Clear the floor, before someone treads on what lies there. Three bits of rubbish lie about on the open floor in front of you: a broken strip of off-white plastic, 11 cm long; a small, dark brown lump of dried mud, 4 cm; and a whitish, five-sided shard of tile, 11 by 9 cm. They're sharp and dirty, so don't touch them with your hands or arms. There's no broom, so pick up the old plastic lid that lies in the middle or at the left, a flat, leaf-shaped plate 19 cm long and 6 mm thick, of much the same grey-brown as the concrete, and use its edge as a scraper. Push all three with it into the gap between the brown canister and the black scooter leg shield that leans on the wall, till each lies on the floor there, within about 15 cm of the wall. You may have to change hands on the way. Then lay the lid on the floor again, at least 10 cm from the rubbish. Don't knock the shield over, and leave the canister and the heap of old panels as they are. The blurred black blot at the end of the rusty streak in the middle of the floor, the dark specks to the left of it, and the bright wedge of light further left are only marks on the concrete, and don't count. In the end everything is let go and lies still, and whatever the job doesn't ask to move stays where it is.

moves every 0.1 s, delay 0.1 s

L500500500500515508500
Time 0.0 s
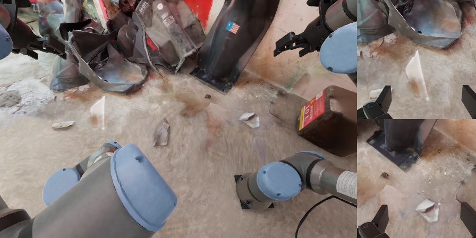C556 R599583377497587548600502504087 L396586368499588548600499504087

L500500500500529516500
L500500500499540522500
L500500500499540522500
L500500500499540522500
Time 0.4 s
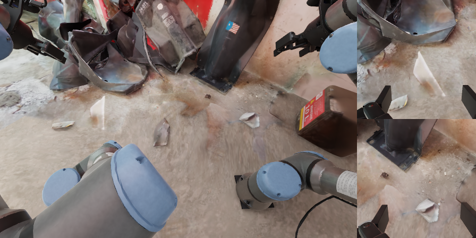C556 R599583377497587548600502504087 L396586368499588548593518469087

L500499500500540522500
L500499500500525514500
L500500500500510506500
hold
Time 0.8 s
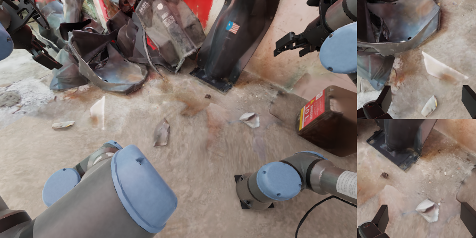C556 R599583377497587548600502504087 L396586368499588548567536435087

hold
L501502502499502500500
L505510507498508502500
L513522515496516504500
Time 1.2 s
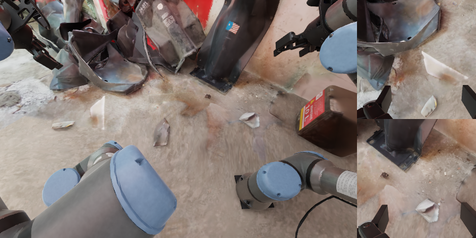C556 R599583377497587548600502504087 L396587369499588547566536434087

L522535523495525507500
L532547528493533508500
L543557529493540510500
L556567528492545511500
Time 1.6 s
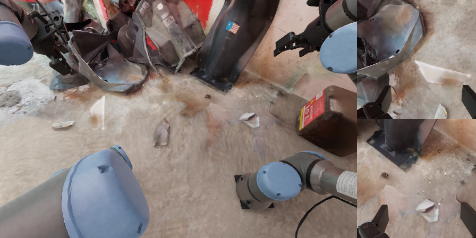C556 R599583377497587548600502504087 L405600377506591540538535414087

L569575523492550512500
L579581516492554513500
L586584504493556513500
L590586492493557513500
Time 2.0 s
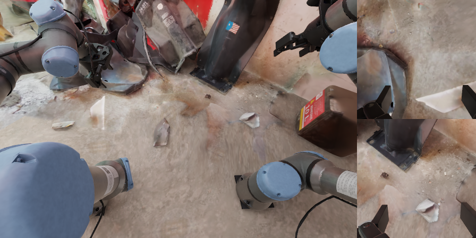C556 R599583377497587548600502504087 L430627384513596525473527408087

L589585479494556512500
L585582467494555511500
L577576458495552510500
L567568453495547510500
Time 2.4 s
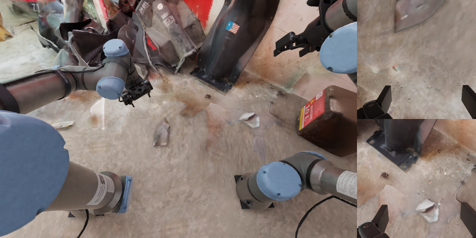C556 R599583377497587548600502504087 L462658376510599508416513448087

L554559453496541508500
L541548457497534507500
L528535466498526505500
L516521478499516503500
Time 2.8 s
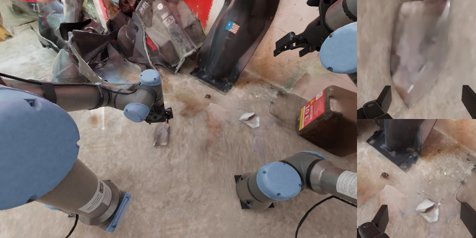C556 R599583377497587548600502504087 L481678360502600501400502495087

L507509491499507501500
L501503498
hold
hold
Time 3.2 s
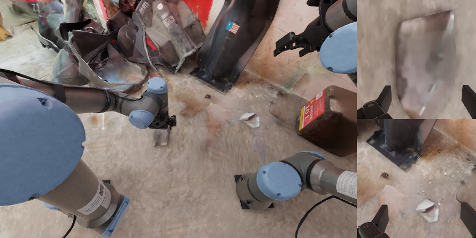C556 R599583377497587548600502504087 L484682356500600499400500505087

hold
L500504498
L500511495500499500500
L499514493
L499509495
L500503498
